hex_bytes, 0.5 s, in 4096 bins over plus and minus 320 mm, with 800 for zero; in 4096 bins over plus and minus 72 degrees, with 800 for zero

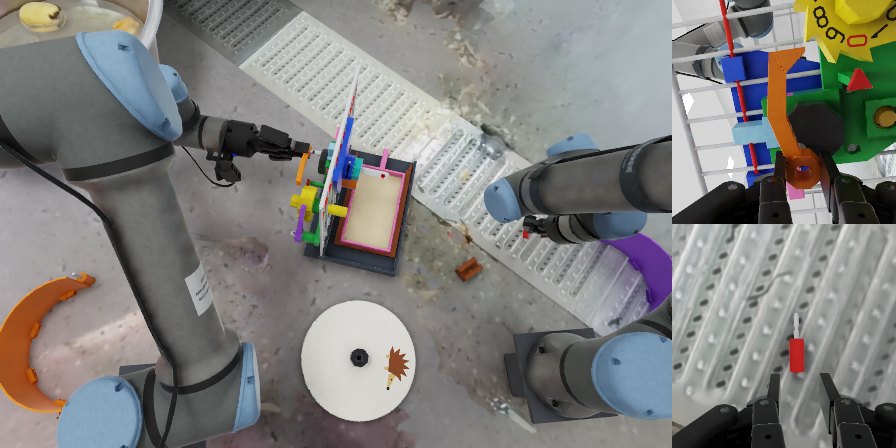R 515 901 315, 8 97 25, 96 0 -30, 28. L -43 758 443, 98 -4 -21, 7 99 13, 24. Camera 973, 3 94 34, 100 -3 0

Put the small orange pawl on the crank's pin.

800800800800800800ACA8057FE822800800800FFB
